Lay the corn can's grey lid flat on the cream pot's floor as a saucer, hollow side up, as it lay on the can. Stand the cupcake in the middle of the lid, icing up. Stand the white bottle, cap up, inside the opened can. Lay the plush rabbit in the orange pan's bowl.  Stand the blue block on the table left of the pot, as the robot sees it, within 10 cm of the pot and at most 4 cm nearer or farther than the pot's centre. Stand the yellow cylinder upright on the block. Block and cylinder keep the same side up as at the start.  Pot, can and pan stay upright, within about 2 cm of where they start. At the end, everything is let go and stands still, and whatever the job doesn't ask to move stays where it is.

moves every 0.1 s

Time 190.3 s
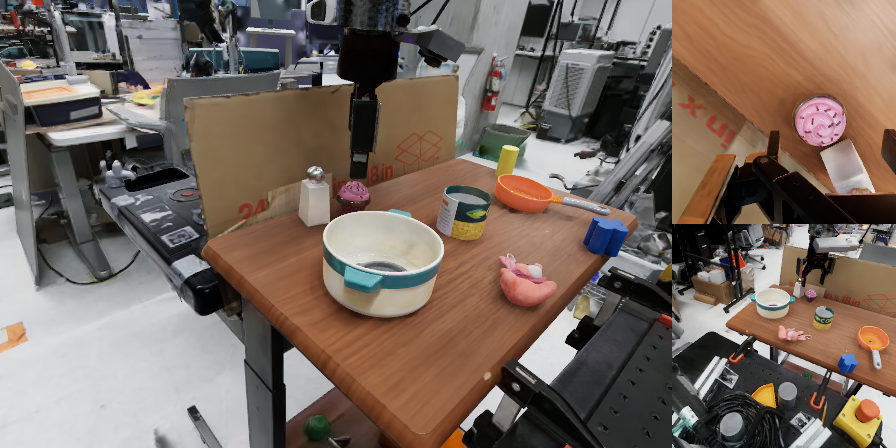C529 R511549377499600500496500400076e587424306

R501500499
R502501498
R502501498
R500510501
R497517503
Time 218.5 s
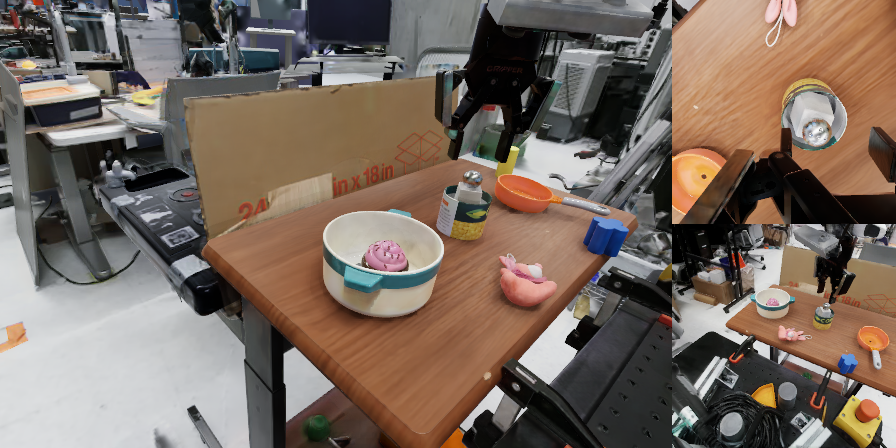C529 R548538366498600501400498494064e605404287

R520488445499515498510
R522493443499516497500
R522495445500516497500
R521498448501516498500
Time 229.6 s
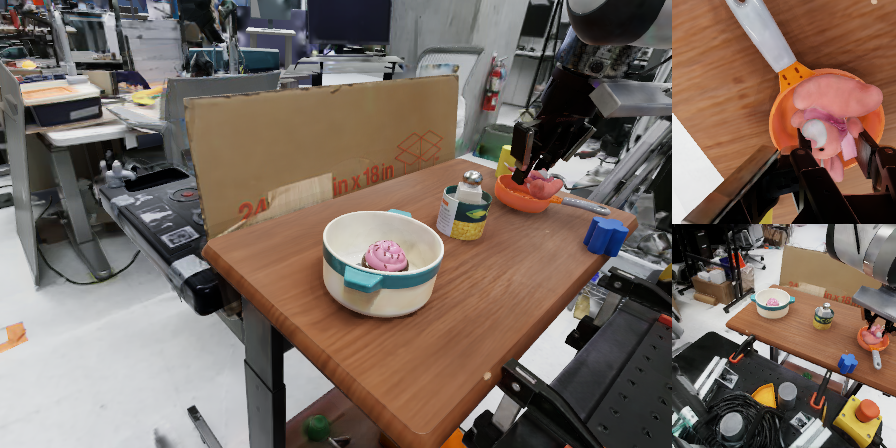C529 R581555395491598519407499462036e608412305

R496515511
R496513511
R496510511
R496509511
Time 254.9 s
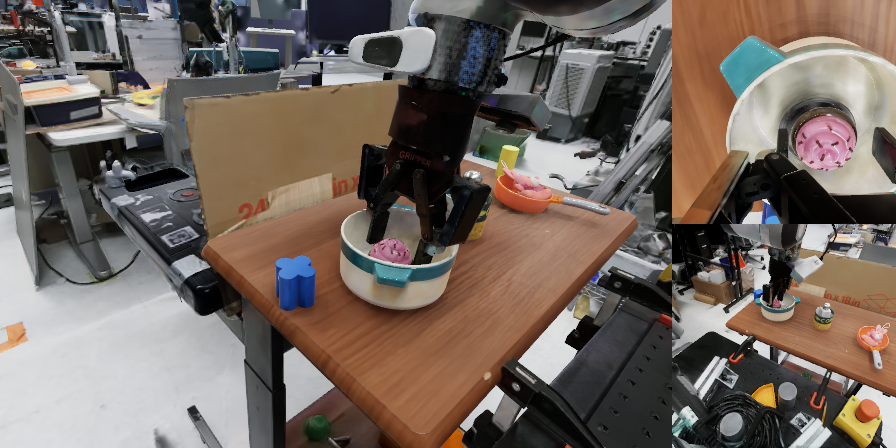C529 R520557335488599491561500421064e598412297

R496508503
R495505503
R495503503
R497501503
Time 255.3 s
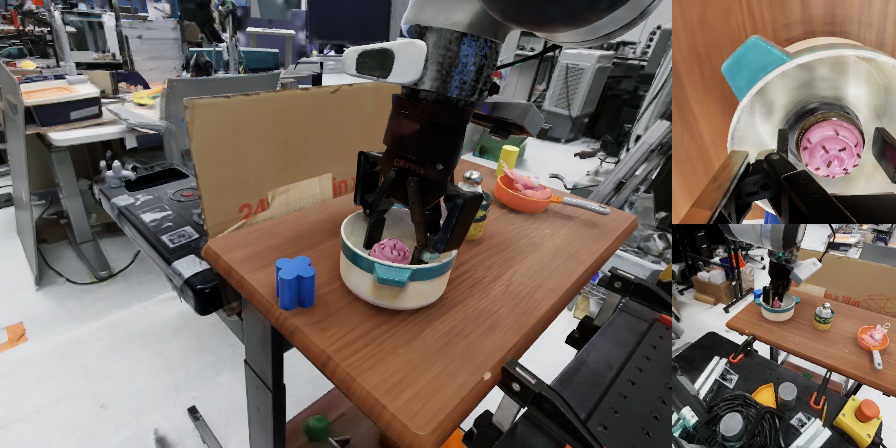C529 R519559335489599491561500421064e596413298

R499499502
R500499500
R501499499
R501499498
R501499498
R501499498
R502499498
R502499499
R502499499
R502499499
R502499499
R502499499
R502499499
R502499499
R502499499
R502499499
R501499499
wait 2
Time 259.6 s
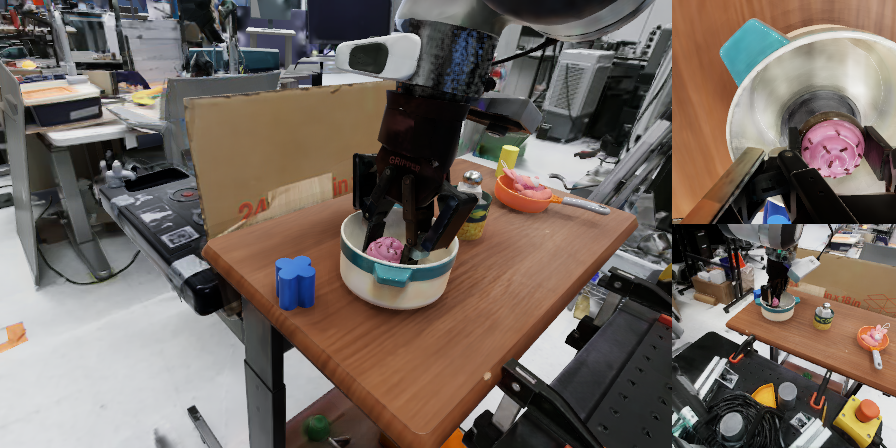C529 R517558334489599491561499421050e596413298

R497504501
R498503503
R498502504
R497501504
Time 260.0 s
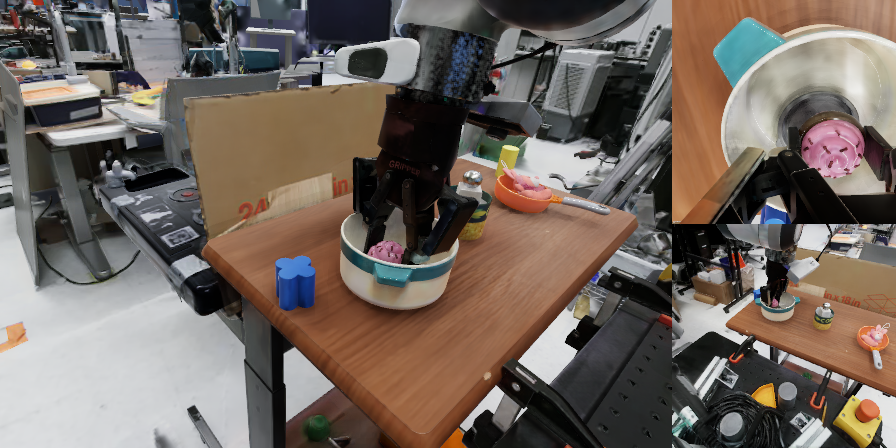C529 R518559334490599491561499421050e596413298

R497500503
R496500502
R497500501
R498500501
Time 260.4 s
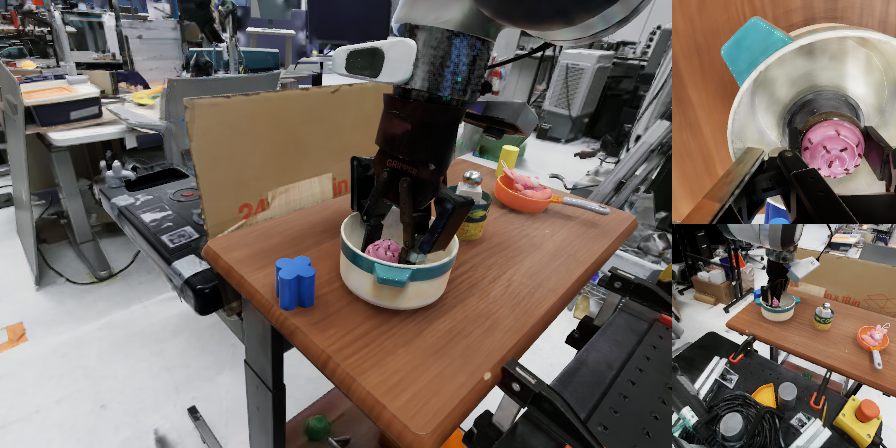C529 R517559334489599491561499421050e596413298

hold
hold
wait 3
R501500500500500500514
R501500500500500500511
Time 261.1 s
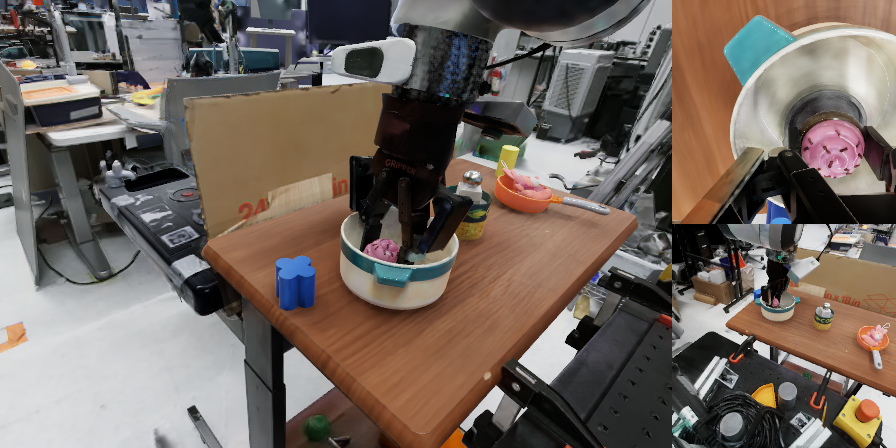C529 R517559334489599491561500421053e595413298

R501500500500500500511
R501500499500500500505
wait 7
R502493499
R503486499
R503478500
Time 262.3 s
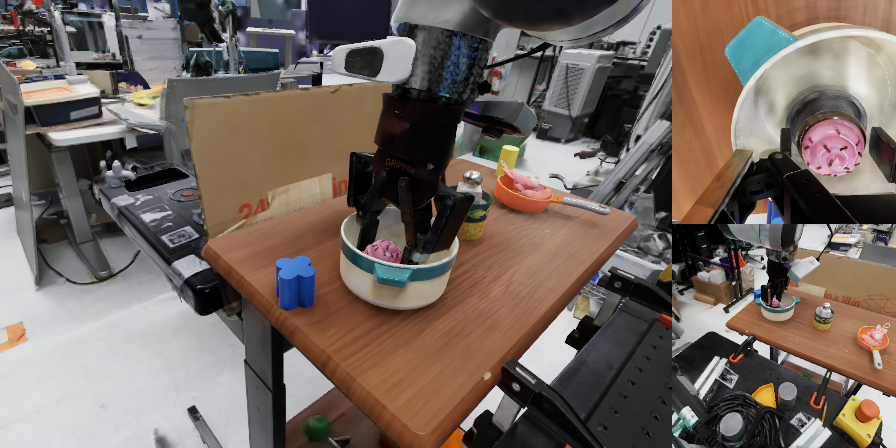C529 R517558335489599491561500421060e596413298

R503471500
R506462500
R509457499
R516456502497500500500
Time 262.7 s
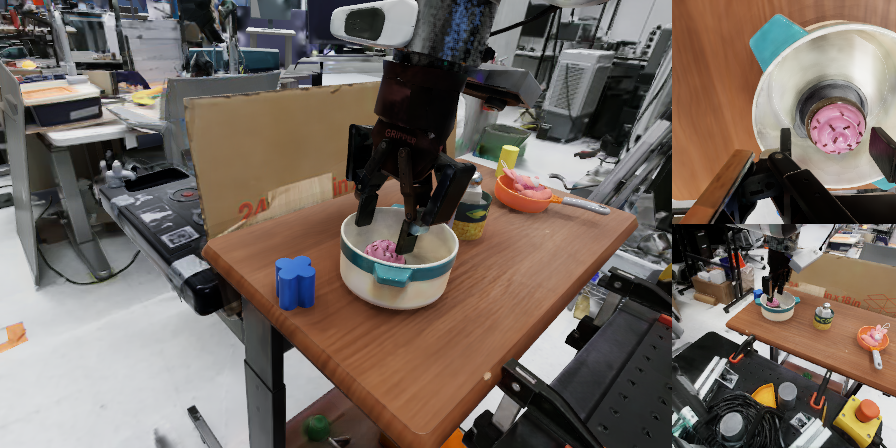C529 R516551337488599493560502420060e599410295

R522457505496500501500
R530467509495499502460
R536476512494499503460
R538485514494499504460
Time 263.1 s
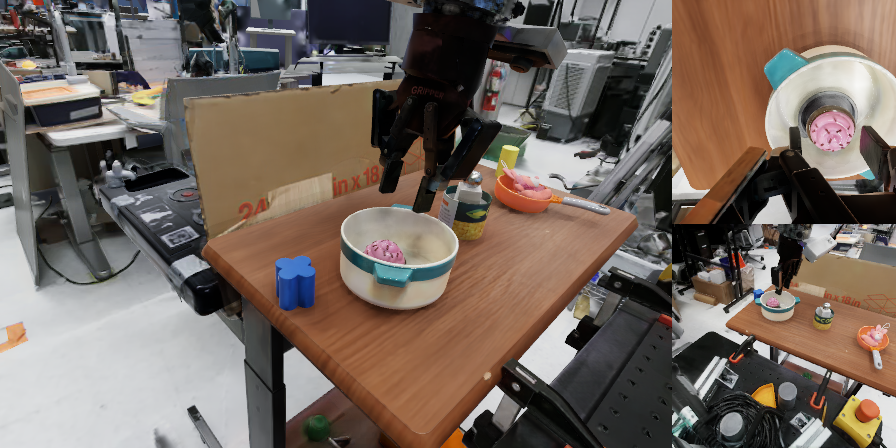C529 R522542342485598491560502420043e604406291

R538490514493499504460
R537492513493498504468
R535493513493498504478
R533496512495498504488
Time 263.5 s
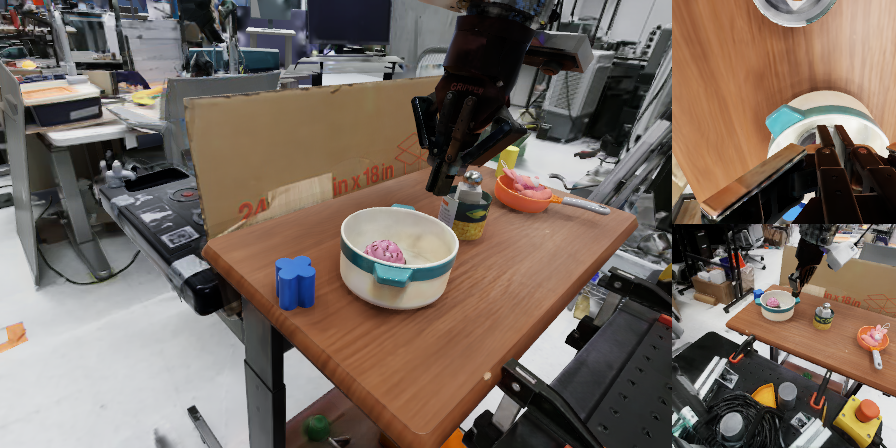C529 R533543350481597487560501420007e608405292

R531500512496498503500
R523511505497499502500
R515521500497499501500
R505529495497499501500
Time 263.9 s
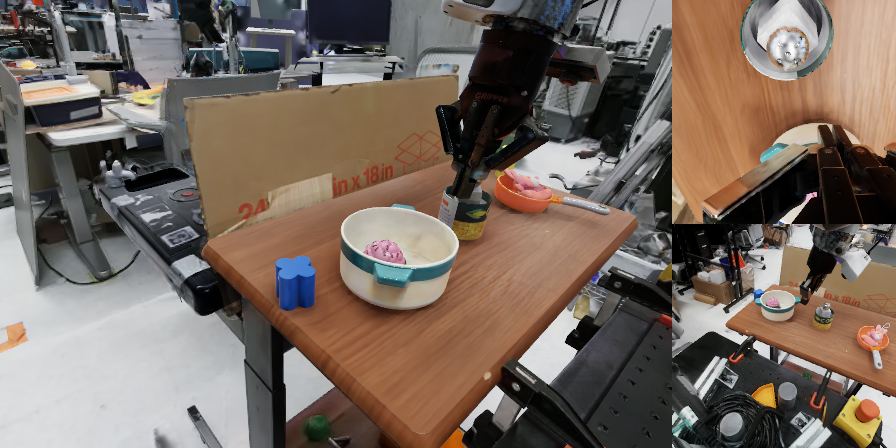C529 R540546353481597486560500420006e610406294

R498535495498499502495
R496531496498499502514
R496526497
R495519498
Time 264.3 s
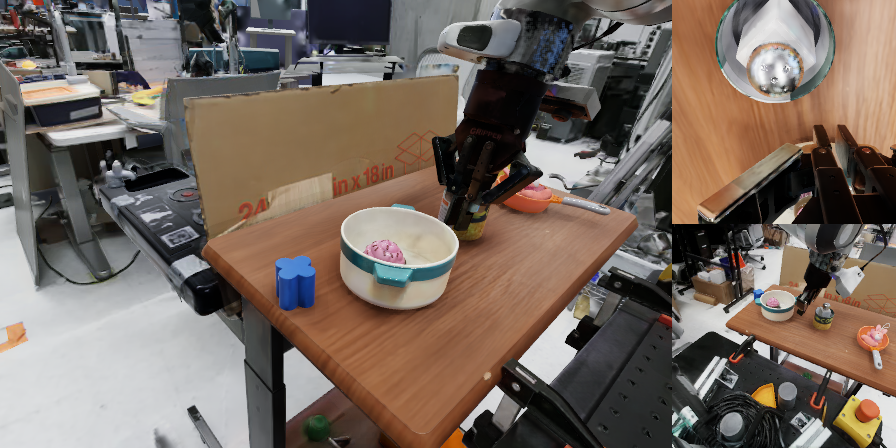C529 R540555351480597484560499420016e608410300

R494514499500498501494
R492510499500498501487
R491508498500498501488
R489505497
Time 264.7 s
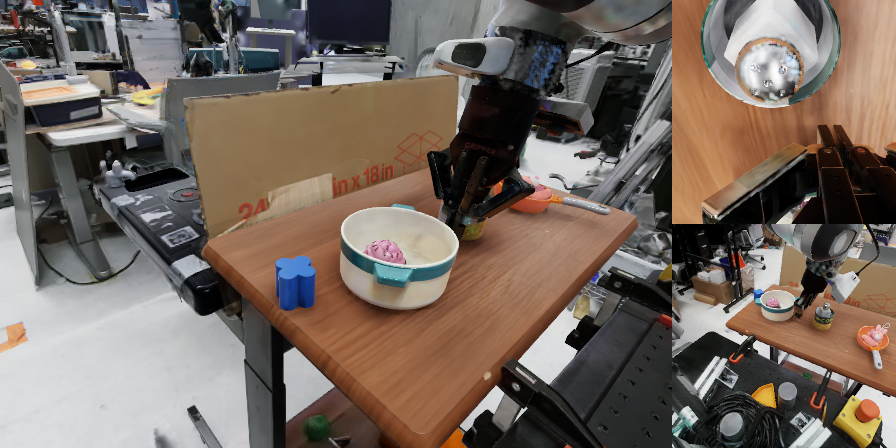C529 R539558350480597484560499420006e607411302

R488503496
R487501495
R486500495
R489500497
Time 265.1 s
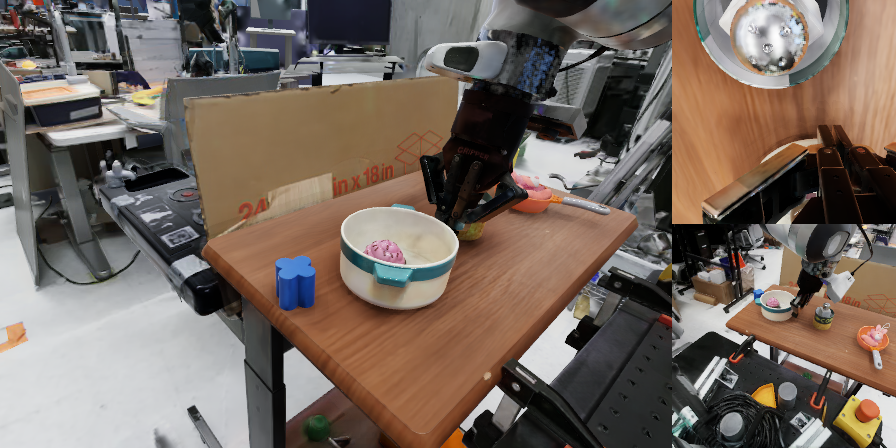C529 R536559348480597484561500421006e606412302

R489500497
R489500498
R490500498
R489500497
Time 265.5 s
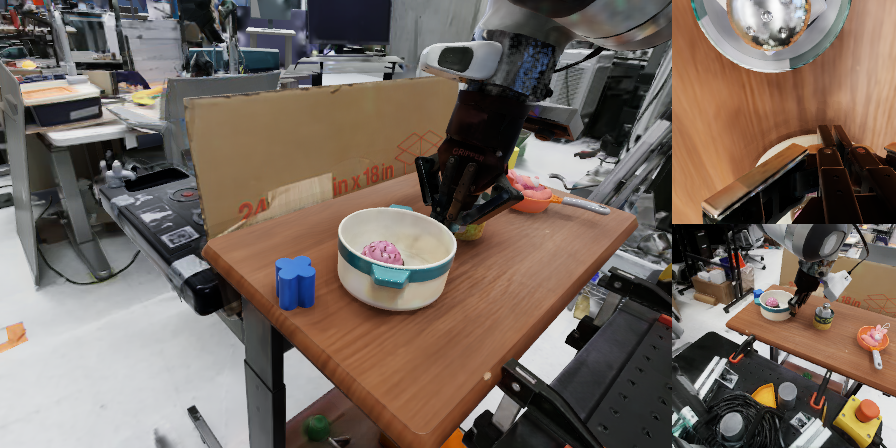C529 R535559347480597484561500421006e605412302

R488500496
R488500497
R490500498
R492500500
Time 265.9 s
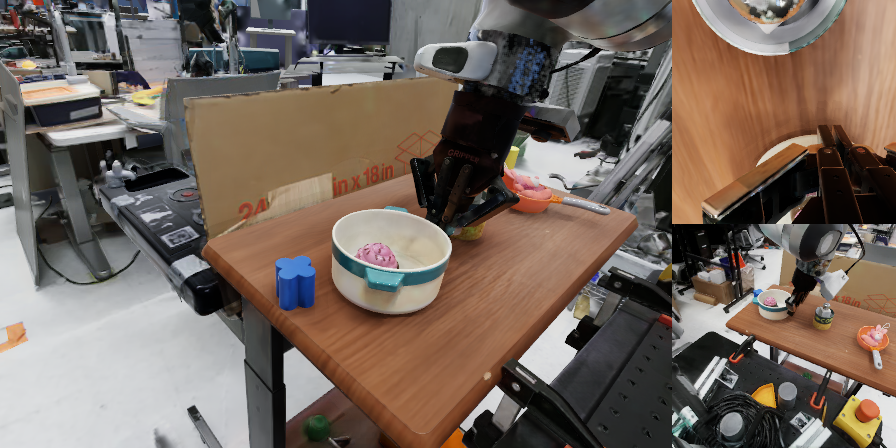C529 R533559345480597484561500421006e604412302

R493500501
R494500501
R494500501
R495499501
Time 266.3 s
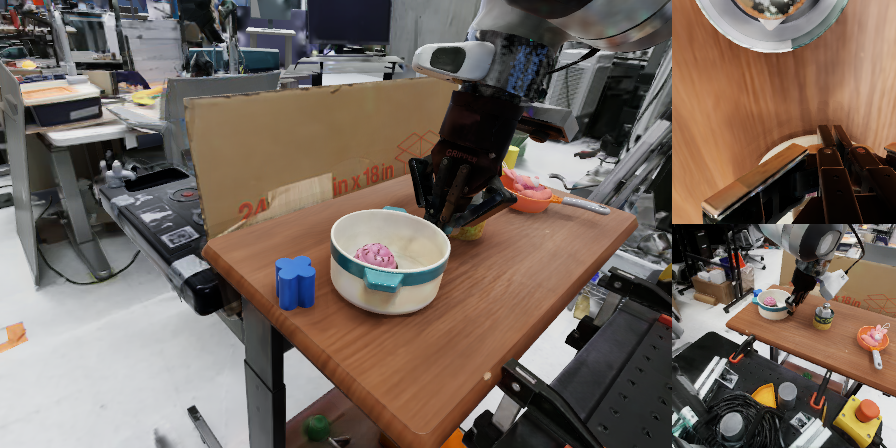C529 R532559346479597484561500421006e604412302

R496499501
R497499500
hold
hold
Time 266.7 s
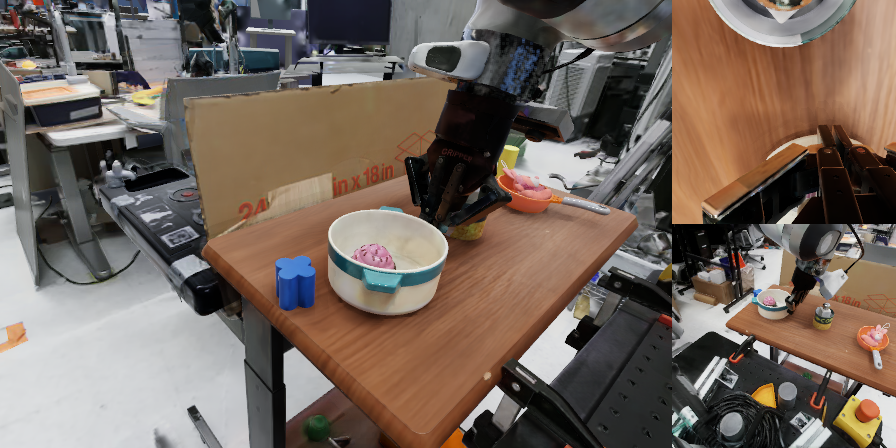C529 R531559346479596484561500421006e604412303

hold
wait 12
R505494504
R510489508
R512479510
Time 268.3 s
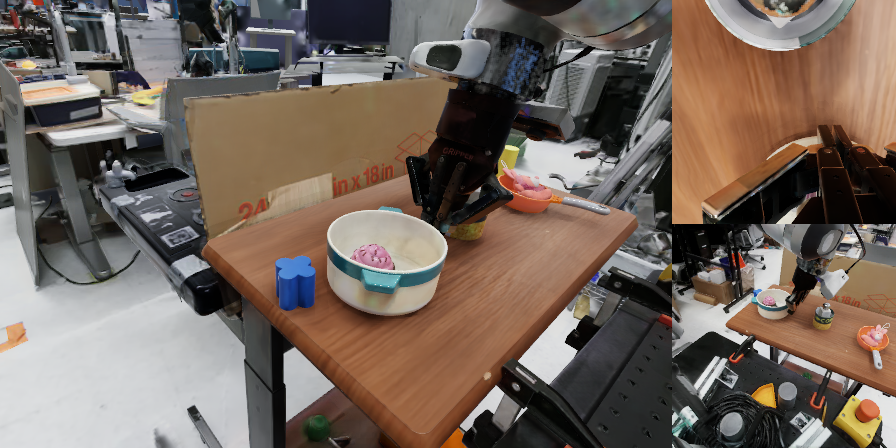C529 R532558347479596483560499420006e605412302

R512469510
R509458509
R506450506
R505446506501501500494
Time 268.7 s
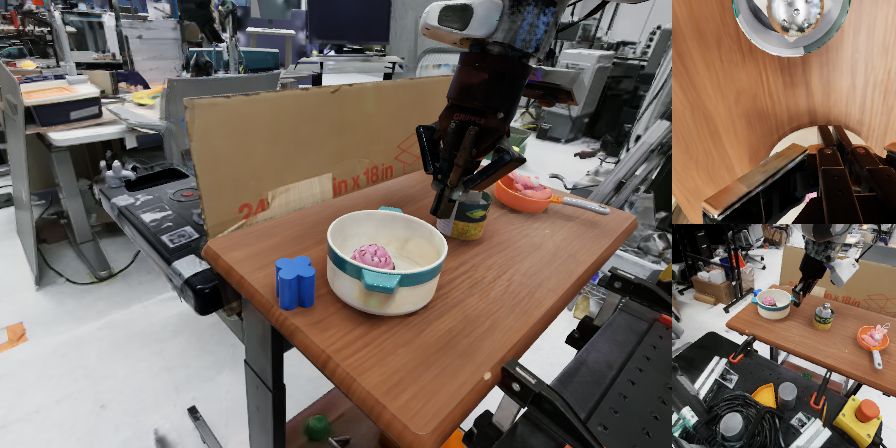C529 R534548350480597483560498420006e608408297

R505446506501504499514
R509451512501511499500
R513456519500517498500
R521469527500522497540
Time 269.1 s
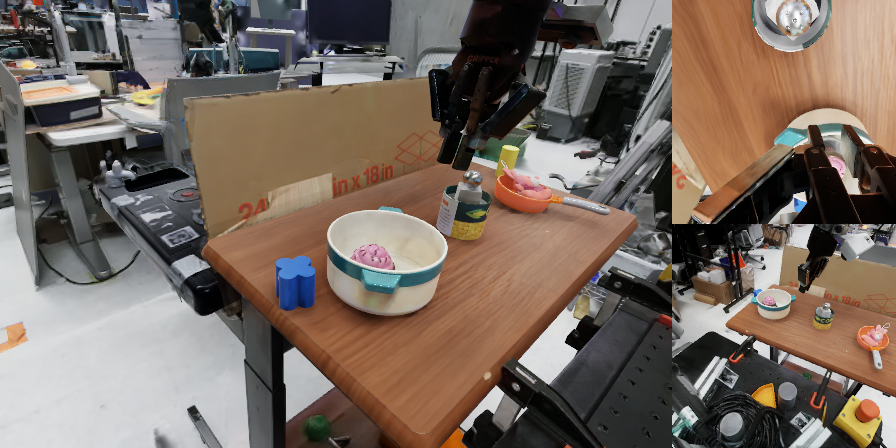C529 R537535355481597486552498414021e611404289

R526480534499524497536
R528491538499525496535
R529498540499526496526
R527502540500526495516
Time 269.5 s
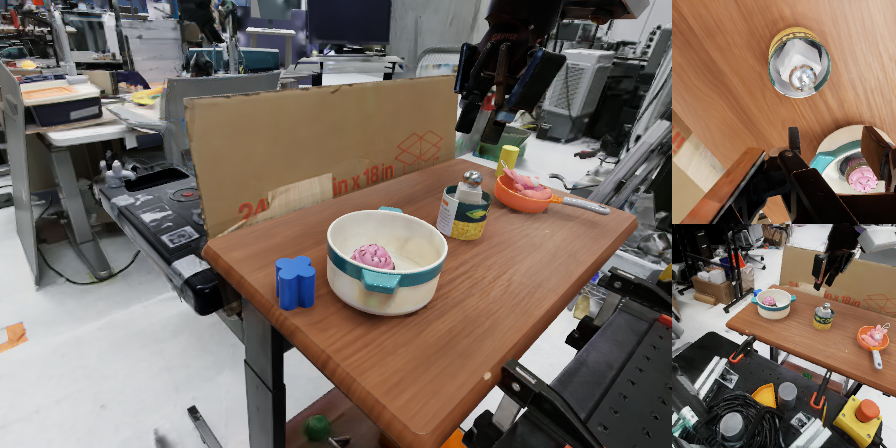C529 R546531366482598491527496404053e613403288

R525504540500527495507
R522506540499527495500
R521507540499527496500
R520507541499527496500
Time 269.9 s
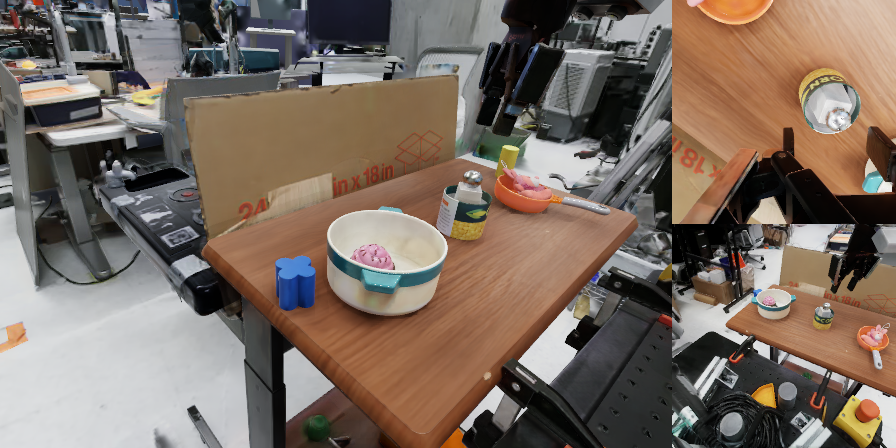C529 R554531377486599495499495400057e614404292

R520507541499527496500
R520507541499527495500
R520507541499527495500
R520507542499526495500
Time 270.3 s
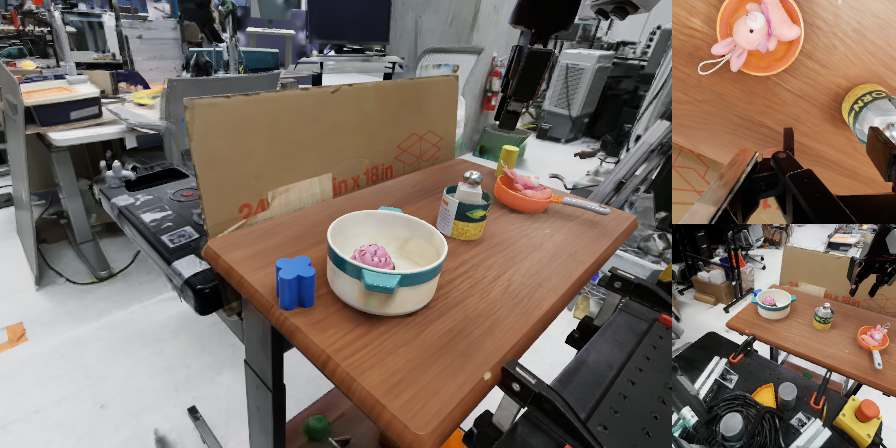C529 R563532388490599498471495404057e614407297

R519508543499526495500
R519508544500526495500
R519508544500526495500
R519508545500524495500
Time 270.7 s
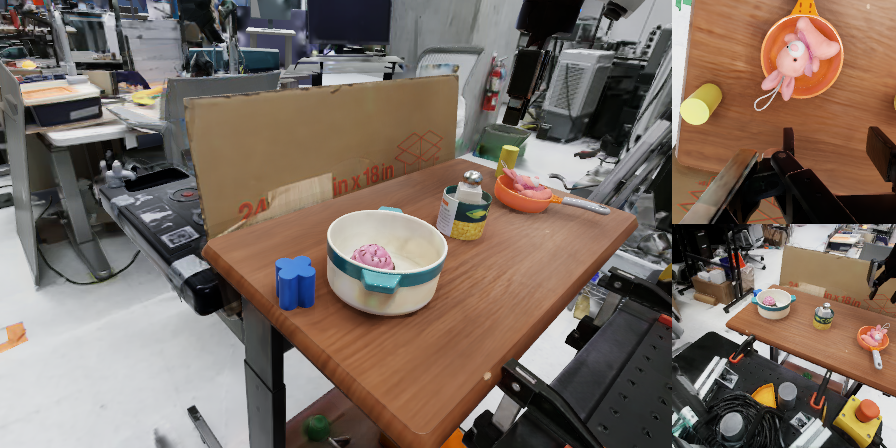C529 R572533400495600500446497416057e614410303

R519508545499523496500
R520508546499521496500
R520508547500518496500
R519511546500512497500
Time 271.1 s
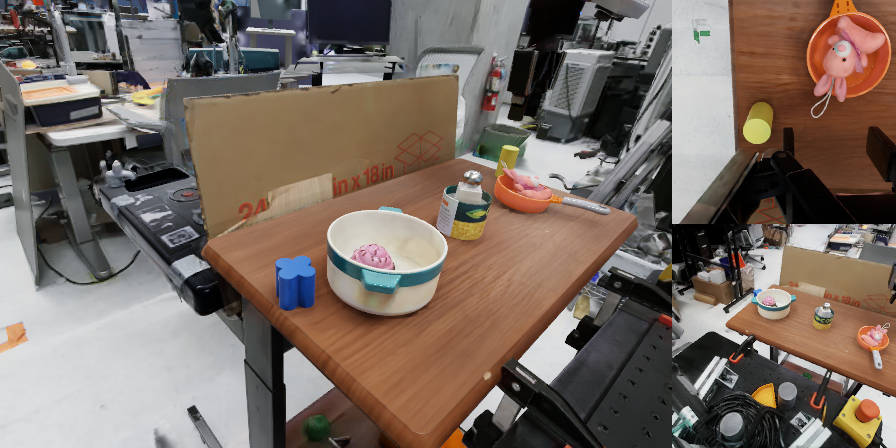C529 R580534412499600500429499430057e613415309

R515512542500506498500
R510512534
R506516527
R503518521
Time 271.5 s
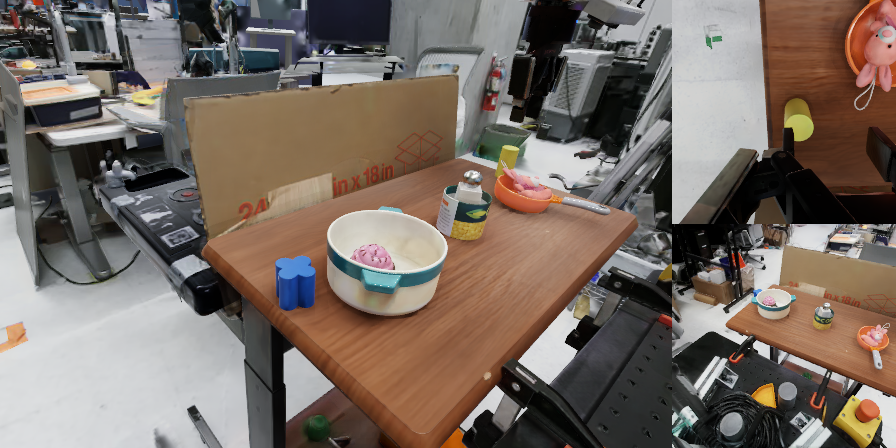C529 R585537420500600500425500433057e613420315

R502519517
R501517515
R500515514
R499511512
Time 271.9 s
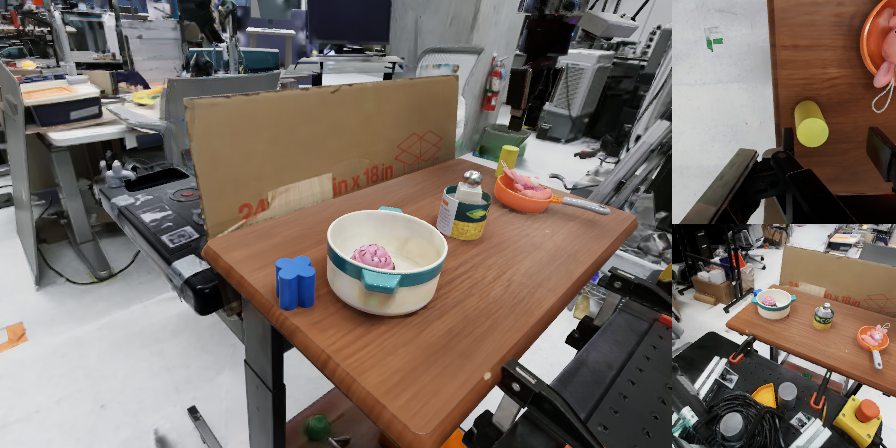C529 R587541422501600499425500434057e612423318

R498510511501497501500
R497510510501497501500
R497511509501497501500
R497512509502497501500
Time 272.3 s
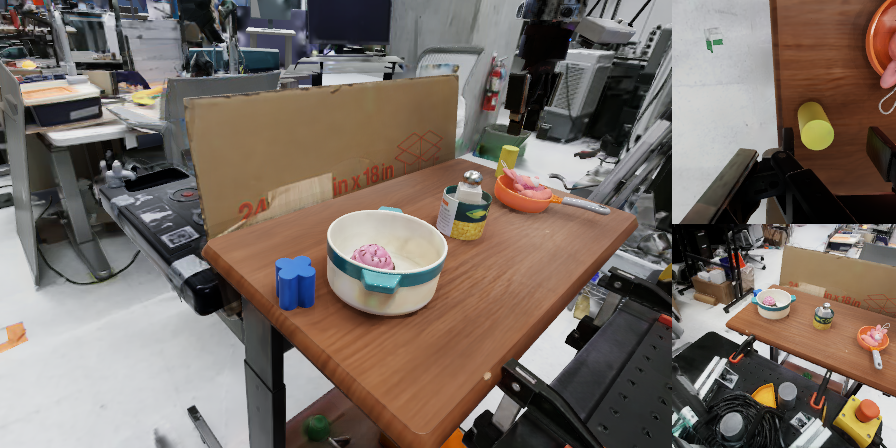C529 R587543423501600498425499434057e612425320

R496510508502497501500
R496508509502497501500
R496505510502497501500
R496504510503497501500
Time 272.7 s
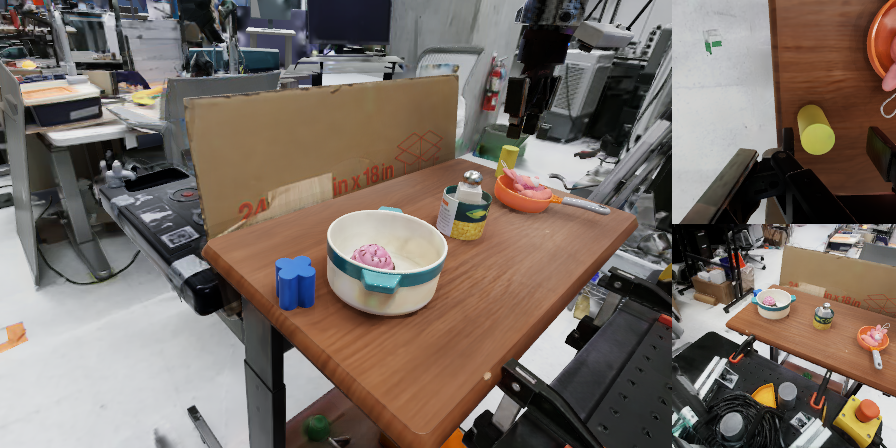C529 R587545423501600497425499434057e612425320

R496504509503497501500
R496504509502497501500
R496504508502498501500
R497503506
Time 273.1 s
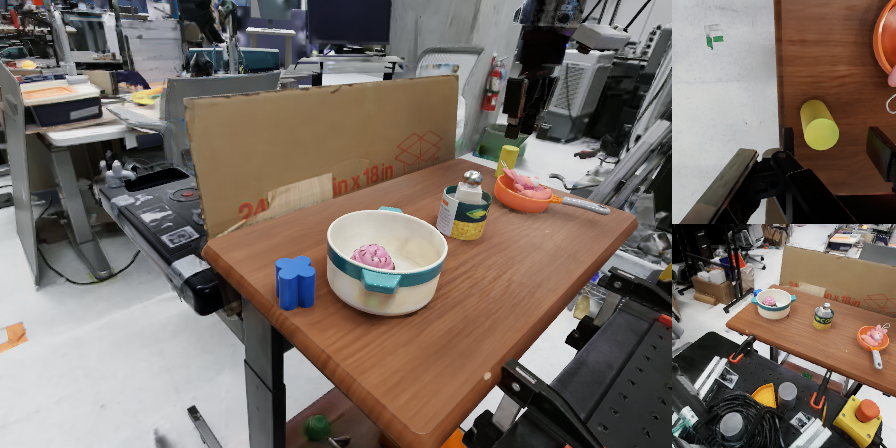C529 R587545424501600499426500433057e612426321

R497502504
R498501501
R497500500
R498499499
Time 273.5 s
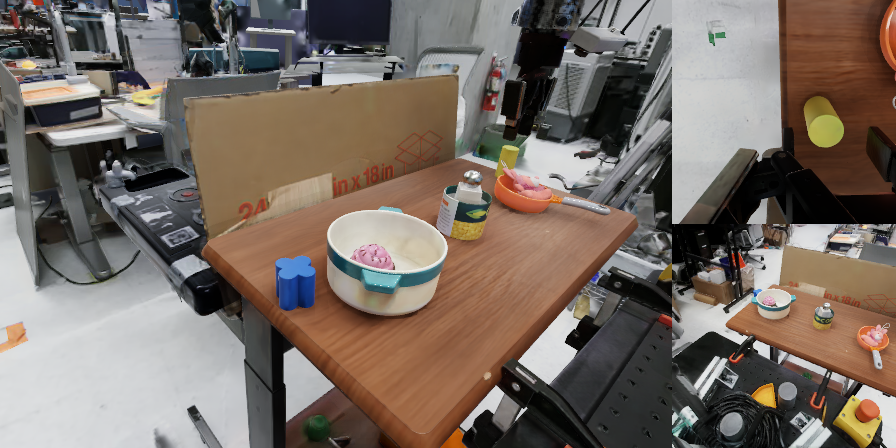C529 R586546425501600500426500432057e612427321

R498499498
R499499498
hold
hold
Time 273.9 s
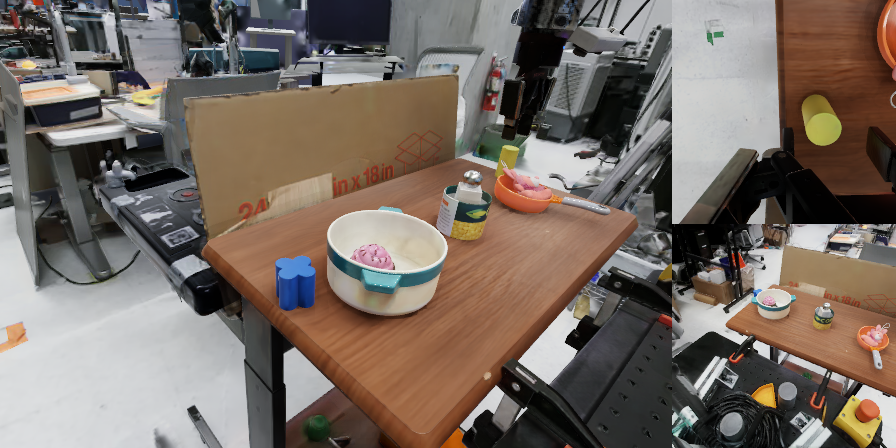C529 R586546425500600500426500433057e611427321

hold
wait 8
R500507501500505500500
R499514503500509500500
R499515504500509500500
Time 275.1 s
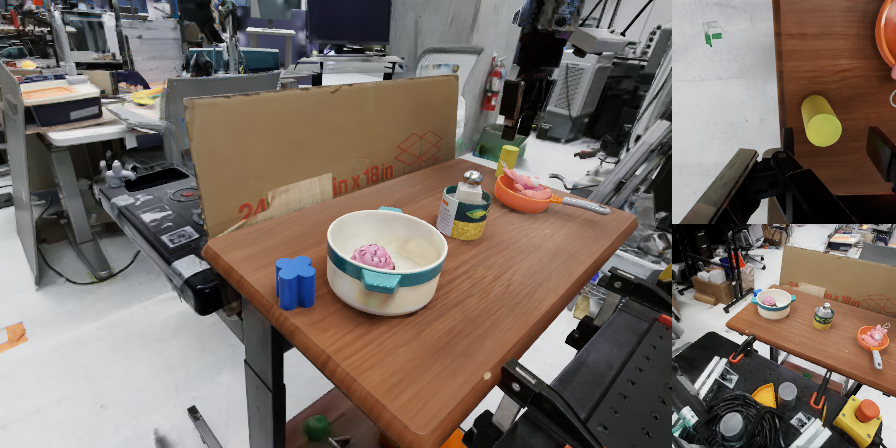C529 R586546425499600499424499435057e611427321

R499519504500507500500
R498520505501505499500
R498519505501504499500
R498518505501503499500
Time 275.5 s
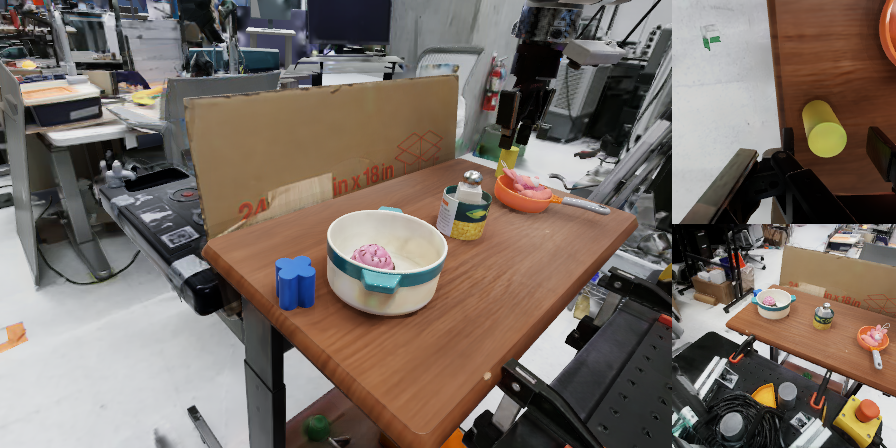C529 R586551425499600499422499437057e611429323

R499516505
R499514504
R500514503
R500513502
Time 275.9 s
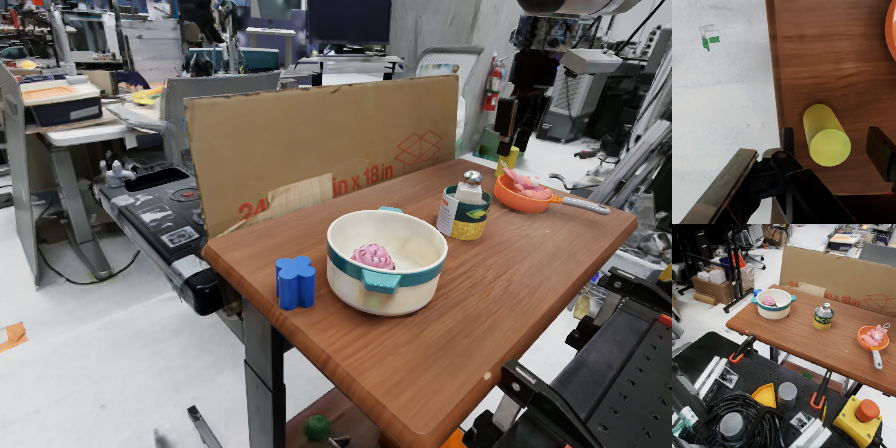C529 R586554425499600499422499437057e611430324

R500511502
R499509502
R499507502
R499506502
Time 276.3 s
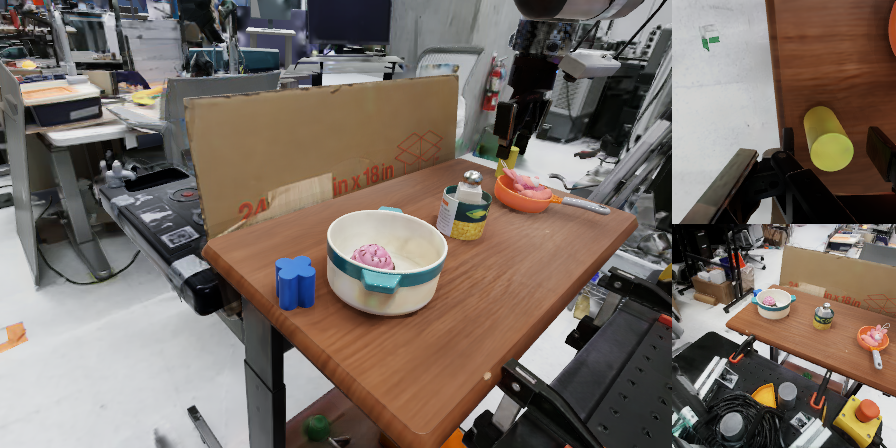C529 R586555425499600499422499437057e610431324

R499505502
R499505502
R500505502
R500504501
